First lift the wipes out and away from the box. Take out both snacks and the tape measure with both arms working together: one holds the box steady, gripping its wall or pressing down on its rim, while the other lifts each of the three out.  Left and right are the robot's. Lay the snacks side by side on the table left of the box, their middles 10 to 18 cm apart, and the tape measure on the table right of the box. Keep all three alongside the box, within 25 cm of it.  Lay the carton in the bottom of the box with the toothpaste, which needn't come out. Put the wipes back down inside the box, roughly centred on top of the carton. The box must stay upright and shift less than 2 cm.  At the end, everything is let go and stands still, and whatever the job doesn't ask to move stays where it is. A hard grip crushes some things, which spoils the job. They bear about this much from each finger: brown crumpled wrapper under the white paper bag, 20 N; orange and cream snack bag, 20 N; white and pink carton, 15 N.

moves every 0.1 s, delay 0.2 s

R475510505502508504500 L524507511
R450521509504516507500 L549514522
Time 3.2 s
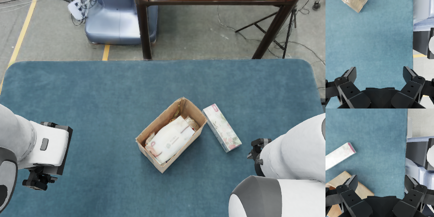C567 R552648265501600498495498400085e547561148 L429644274499600501492501400085e423561155

R428532512506523510491 L572521532
R417541512505526511491 L585528538
R416545511505528512482 L589531542497499499500
R418545511505528512491 L588532544496499499500
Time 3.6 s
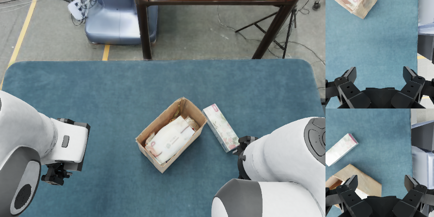C567 R535652269492600505477504403077e547560150 L443647279497600505491505401085e424558162

R420544512505528512482 L587532545496499498500
R420544512504528512491 L587532545496498498500
R420544513504529513482 L587531544496499498500
R420544513504529513491 L586531544496500498500
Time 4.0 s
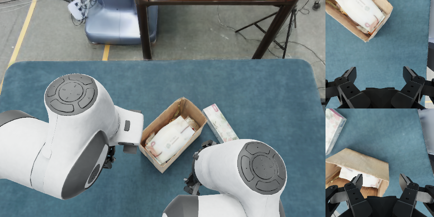C567 R510663273482597517451506413058e546558157 L468654290497600505490504401085e428554181

R444535509501520509482 L577530541496510500500
R469526504499512505491 L567530540496519501500
R488514504498506503491 L552528534496526502500
R496504505498504503500 L541526530496531502500
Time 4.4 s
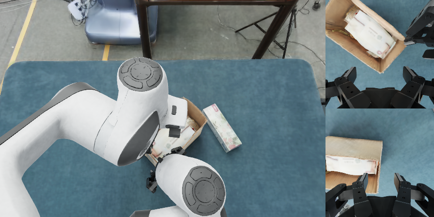C567 R491673275478594526433505426040e543555168 L493662301499600501480501402085e434555204

R497501504499503502500 L532523525496533502500
R498501503499503502500 L527521522496534502500
R499502502 L525519519496534503500
R500503502 L525518517496535503500
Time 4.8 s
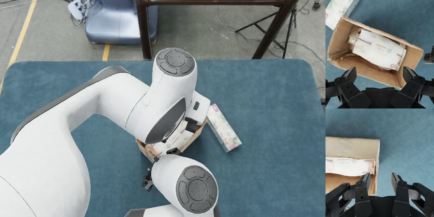C567 R490673276477594526431503428040e542554171 L502668307500600499454499411085e438559217

R500503501 L519514513497525503500
R500503501 L512511509498515503500
R499502501 L505507506498508503500
L501505503499505503500
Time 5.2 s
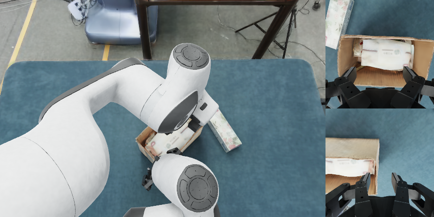C567 R490673276477594525430502429040e542554171 L509671310499600497433497426085e440562224

L499503503499503503500
L499503502499503503500
L500504502
L502504502
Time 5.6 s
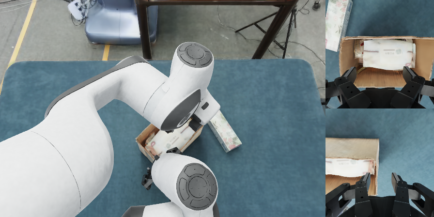C567 R490674277477594525430502429040e542554172 L508671310497600497431496428085e441563226

L502503501
L501502501
hold
hold
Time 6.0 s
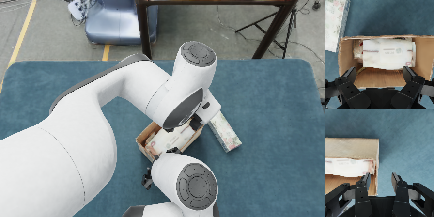C567 R490674277477594525430502429040e542554172 L509672311496600496430494429085e441564227

L499498499
L499498499
L499499499
L499499499
L499499499
L499499499
L499499499
L499499499e488500505
L499499499e476503514
Le466507523
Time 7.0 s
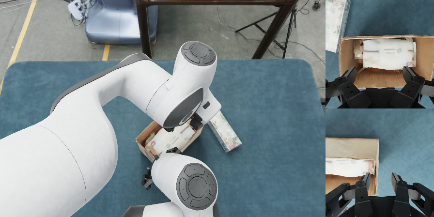C567 R490674277477594525430502429040e542554172 L509672311495600496429494430085e440564229

L498503501500497498500e460512529
L499506502499497498500e459516533
L502507500498498498500
L506505499
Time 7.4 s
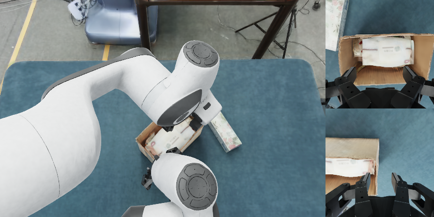C567 R490674277477594525430502429040e542554172 L507671311494600497429494430085e433566233

L507500499
L505494501
L501491501
L498491502
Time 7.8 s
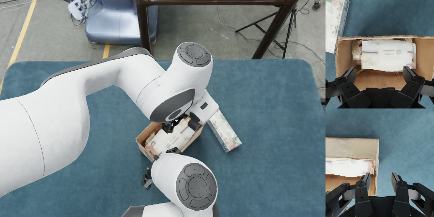C567 R490674277477594525430502428040e542554172 L509674310497600494430494429085e427569239

L495495502
L494499501
L495501500
L497501499
